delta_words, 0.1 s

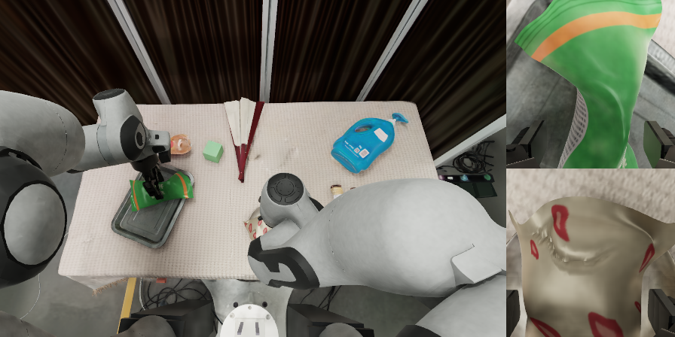R 60 808 165, 0 100 0, 46 0 -89, 85. L -294 798 276, 10 93 -36, 21 -38 -90, 66. Camera 842, 0 92 39, 100 0 0

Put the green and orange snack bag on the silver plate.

R right 0 close 4 L close 2
